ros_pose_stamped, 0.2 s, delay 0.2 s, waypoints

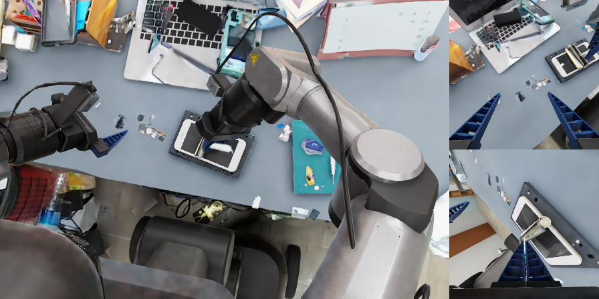R 257 -10 57, -46 52 -72, 27 -69 -68, 2. L 286 213 98, 46 -36 -81, -61 -79 0, 100. Camera 183 -169 863, 9 15 -98, 17 -98 -13
right_pose: {position: {x: 0.2574, y: -0.0097, z: 0.0568}, orientation: {x: -0.901, y: -0.216, z: 0.174, w: 0.333}}
right_gripper: {position: 0.0020}
left_pose: {position: {x: 0.2865, y: 0.2134, z: 0.0981}, orientation: {x: 0.900, y: -0.309, z: 0.290, w: 0.099}}
left_gripper: {position: 0.1003}

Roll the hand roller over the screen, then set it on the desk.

right_pose: {position: {x: 0.2582, y: -0.0046, z: 0.0536}, orientation: {x: -0.904, y: -0.217, z: 0.173, w: 0.326}}
right_gripper: {position: 0.0000}
left_pose: {position: {x: 0.2863, y: 0.2131, z: 0.0980}, orientation: {x: 0.900, y: -0.308, z: 0.290, w: 0.099}}
left_gripper: {position: 0.1010}
